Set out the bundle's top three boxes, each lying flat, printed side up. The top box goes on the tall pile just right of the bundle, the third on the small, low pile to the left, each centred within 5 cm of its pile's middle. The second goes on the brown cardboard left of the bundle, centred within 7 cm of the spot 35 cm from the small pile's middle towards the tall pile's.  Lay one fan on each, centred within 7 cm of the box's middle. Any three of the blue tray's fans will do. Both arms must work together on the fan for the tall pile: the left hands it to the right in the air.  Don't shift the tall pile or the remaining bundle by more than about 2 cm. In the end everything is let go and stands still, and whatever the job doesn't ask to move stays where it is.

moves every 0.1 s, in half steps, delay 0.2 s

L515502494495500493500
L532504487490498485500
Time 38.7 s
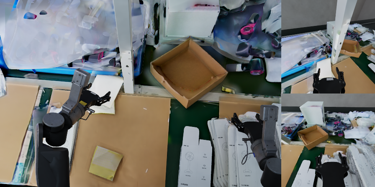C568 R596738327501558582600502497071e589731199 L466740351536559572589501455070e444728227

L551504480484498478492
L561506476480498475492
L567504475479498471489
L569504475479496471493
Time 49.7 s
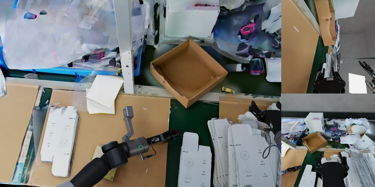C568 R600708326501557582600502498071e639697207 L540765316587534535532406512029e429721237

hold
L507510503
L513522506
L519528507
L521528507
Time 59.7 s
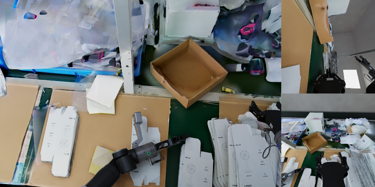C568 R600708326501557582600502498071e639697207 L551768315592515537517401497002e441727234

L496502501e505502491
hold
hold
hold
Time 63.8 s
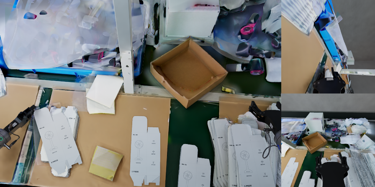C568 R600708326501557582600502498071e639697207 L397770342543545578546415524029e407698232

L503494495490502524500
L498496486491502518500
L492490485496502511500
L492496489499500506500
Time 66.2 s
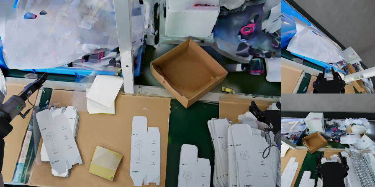C568 R600708326501557582600502498071e639697207 L415745371534543584580440499031e407698238

L608490566493512530505
L608492566493510530506
L608494568491510530500
L610490568491510530506
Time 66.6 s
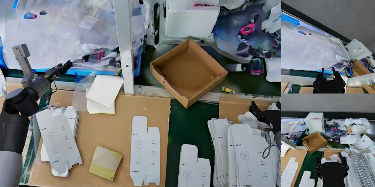C568 R600708326501557582600502498071e639697207 L434746383527557578592460498040e414701252

L608490568491510532500
L606492566491510530506e586508596
L601492563490510528500e592498593
L587492553491506522500
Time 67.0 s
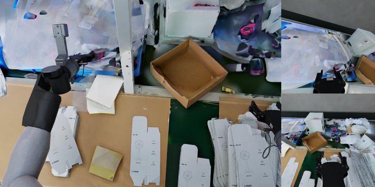C568 R600708326501557582600502498071e639697207 L452747394518567572598480494046e425703267

L572494545493506519500
L552496534497504517500
L539496526498504512500
L518498513497502507500
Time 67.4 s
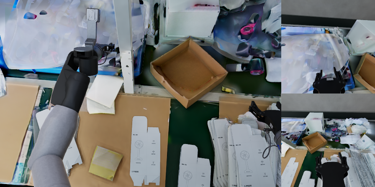C568 R600708326501557582600502498071e639697207 L468746404509574567599496491049e440702282

L505498505
hold
hold
hold
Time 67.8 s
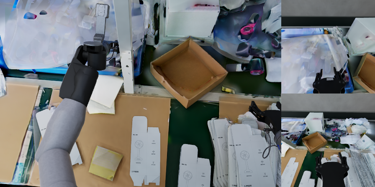C568 R600708326501557582600502498071e639697207 L471746407507575566599500490049e445699286

hold
L502518510
L501538520496500501500
L503548520494500499495
L501542520496500501495
L501540516
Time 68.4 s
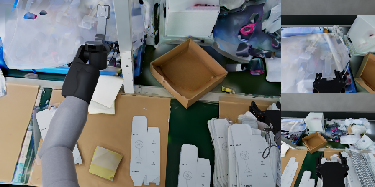C568 R600708326501557582600502498071e639697207 L472752409507576564599500490047e448698288

L500540514
L500536512
L499532508
L501518504
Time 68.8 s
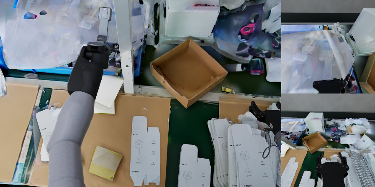C568 R600708326501557582600502498071e639697207 L472761413506577564599500489044e454695291

L500506502
L500498502500500500460
L502498502500500500460
L502500500500500500469
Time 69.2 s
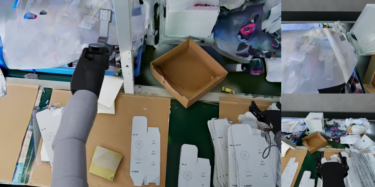C568 R600708326501557582600502498071e639697207 L472763413506577564599500490037e457694293

L502500500500500500474
L500498500500500500474
L500498500500500498474
hold
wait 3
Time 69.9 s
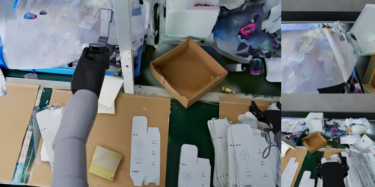C568 R600708326501557582600502498071e639697207 L472763413507577564599500489027e457694293

L498488498
L499476496
L497452494
L498438490
L499456494
L500484500
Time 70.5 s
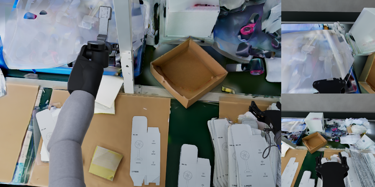C568 R600708326501557582600502498071e639697207 L472757411507578563599500490027e453695291

hold
hold
hold
hold
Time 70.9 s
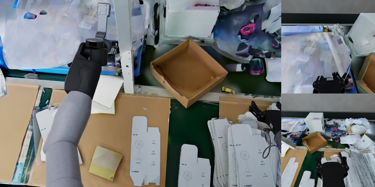C568 R600708326501557582600502498071e639697207 L472753411507577563599500490027e450696290

L491482481
L484462460
L475462431
L475470409
L477488392
L480500388
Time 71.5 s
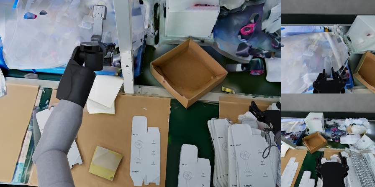C568 R600708326501557582600502498071e639697207 L468746398507577563599500490027e440702280

L481508383
L481508381e433514409
L483506381e429498410
L483506383
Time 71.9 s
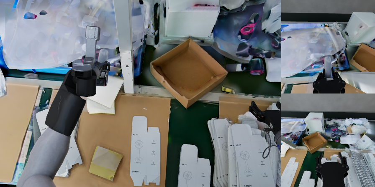C568 R600708326501557582600502498071e639697207 L465745379508577564599499490027e430710265

L502512384
L514516382
L537520387498498502490
L550524395e495508442
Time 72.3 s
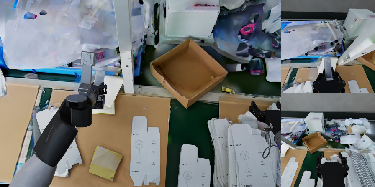C568 R600708326501557582600502498071e639697207 L464746356507577564599499490027e419710247

L576528407498500498490e515522457
L583532414498498498490
L595530424
L602532429497498496490
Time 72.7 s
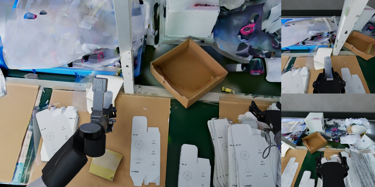C568 R600708326501557582600502498071e639697207 L474750336503577564600502493027e420713236

L601530433e582556469
L603528435497498496490e589554460
L586536440
L572542446
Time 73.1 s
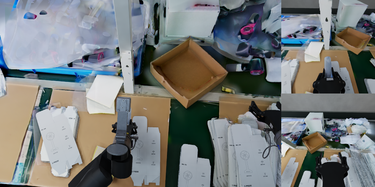C568 R600708326501557582600502498071e639697207 L495756322502576564600501496027e433723229

L546546458e547516452
L537550464498500500490e544512444
L525558464
L517558469
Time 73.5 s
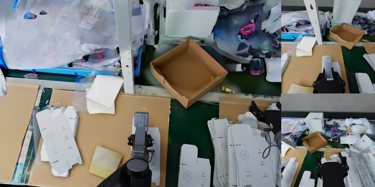C568 R600708326501557582600502498071e639697207 L505764314502576564600501496027e443728223

L509548478e513500470
L504538485e517500467
L502522489
L501508494
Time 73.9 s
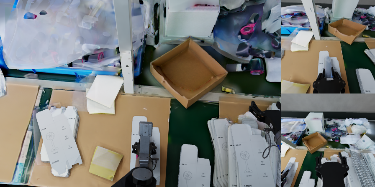C568 R600708326501557582600502498071e639697207 L508773310502577564600500496027e445728218

L500500498500498500526
L500500500500498500526
L500500500500500500521
L500502498500500500505
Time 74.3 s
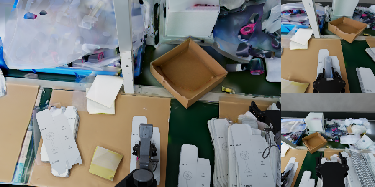C568 R600708326501557582600502498071e639697207 L508775309502577564600500496047e446728216

hold
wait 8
L501470508
L502442514
L498408529
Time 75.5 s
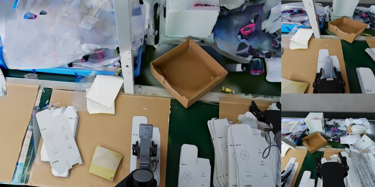C568 R600708326501557582600502498071e639697207 L508774309502577563600501496052e448728215

L491394534e573514486
L464404552e564512492
L438428558501496496500
L412450569
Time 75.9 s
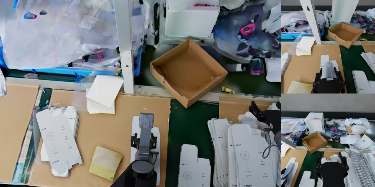C568 R600708326501557582600502498071e639697207 L506758314502578563600502495052e454730216

L402464570
L394474572
L394476572
L394478574e424482559
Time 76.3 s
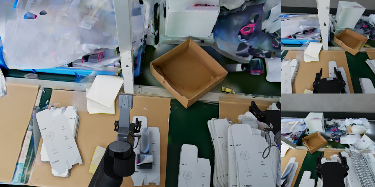C568 R600708326501557582600502498071e639697207 L488749328503577563600500495052e452730222

L397478575e411472563
L405478588505500503500
L418482598
L436488607506502501500
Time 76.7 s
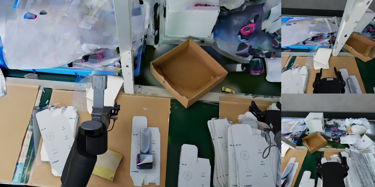C568 R600708326501557582600502498071e639697207 L470746343504577564600499495052e439726234

L453492615508504501500e428438584
L470500616507506503500e443436590
L480502619507506503500
L491502619506506501500
